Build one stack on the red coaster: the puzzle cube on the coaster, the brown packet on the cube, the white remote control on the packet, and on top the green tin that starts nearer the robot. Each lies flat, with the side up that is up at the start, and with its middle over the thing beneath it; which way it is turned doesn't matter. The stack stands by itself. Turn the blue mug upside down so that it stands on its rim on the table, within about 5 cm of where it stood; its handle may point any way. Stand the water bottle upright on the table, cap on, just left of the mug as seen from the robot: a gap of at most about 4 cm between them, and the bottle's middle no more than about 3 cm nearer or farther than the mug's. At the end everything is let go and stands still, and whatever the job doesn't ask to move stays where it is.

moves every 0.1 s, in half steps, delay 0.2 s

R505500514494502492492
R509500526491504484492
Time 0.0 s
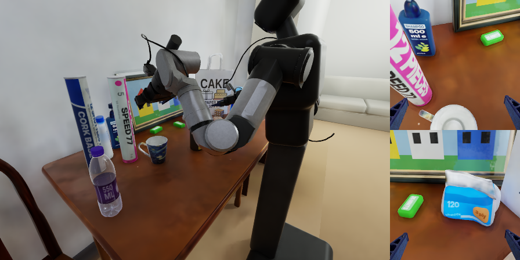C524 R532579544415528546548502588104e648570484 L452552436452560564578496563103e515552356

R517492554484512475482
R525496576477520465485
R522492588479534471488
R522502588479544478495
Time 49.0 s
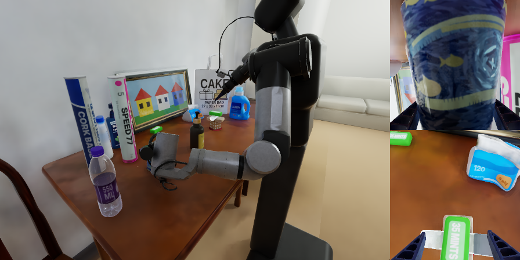C524 R532568529433570526536500593067e627490545 L455597423470546584406500466072e541564352

L490500524
L491500521
L493500520
L495500516
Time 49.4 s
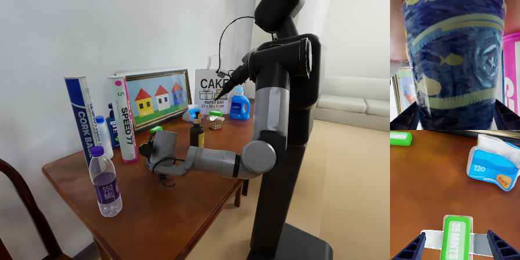C524 R532568529433570526536500593067e627490545 L454597428470546584406500466072e539564353

L497500510
L496500508
L495500511
L494500512
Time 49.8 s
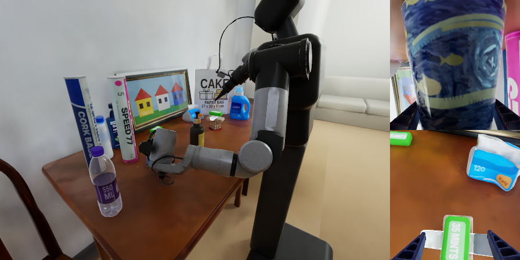C524 R532568529433570526536500593067e627490545 L453597430470546584406500467072e538564354

L494500512
L495500511
L498500507
hold
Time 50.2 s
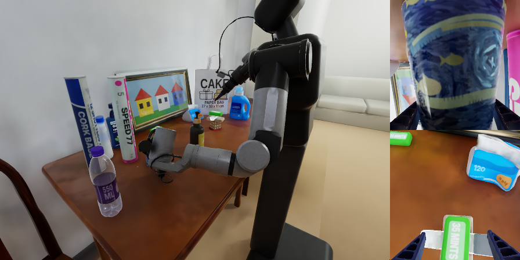C524 R532568529433570526536500593067e627490545 L452597432470546584406500467072e537564355

hold
hold
L500500500
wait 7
L500500500500500500524
L500500500500500500524
L500500500500500500514
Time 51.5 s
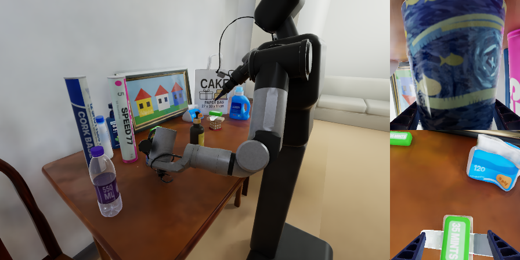C524 R532568529433570526536500593067e627490545 L452597432470546584406500466081e537565355

hold
hold
hold
hold
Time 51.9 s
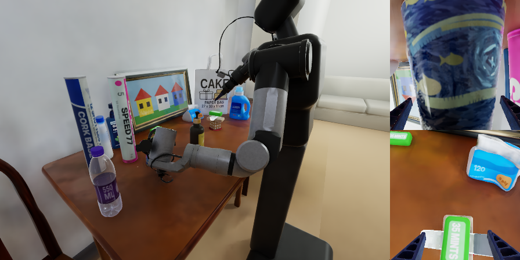C524 R532568529433570526536500593067e627490545 L452597432470546584406500466095e537564354

L502488493
L504478485
L509456469497502502500
L514440455496502505500
L506438441485506523495
L500446433474510539495
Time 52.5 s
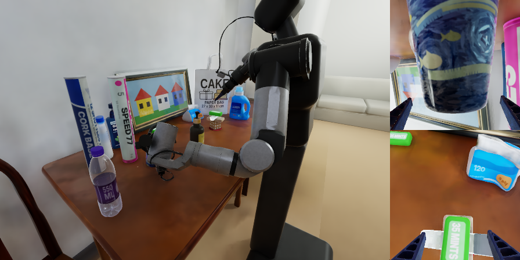C524 R532568529433570526536500593067e627490545 L454589427470546584406498467095e539562350

L490452425463512554489
L485458422456514565491
L484458420454516566488
L485458422453518564492
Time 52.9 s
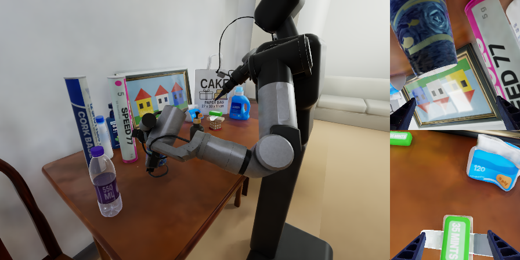C524 R532568529433570526536500593067e627490545 L452579411458552574412455481083e543556341

L482460421448518561495
L482460421442518557500
L484458420440520554500
L484458420439520552500e519476481
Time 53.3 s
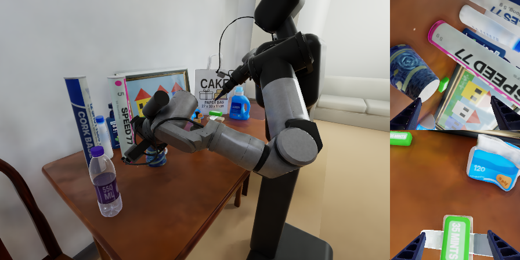C524 R532568529433570526536500593067e627490545 L448570395442555560442420517075e549550335

L482458421438518550500e518478484
L486458423437518546500
L485458422432520540500
L483458423427520536500
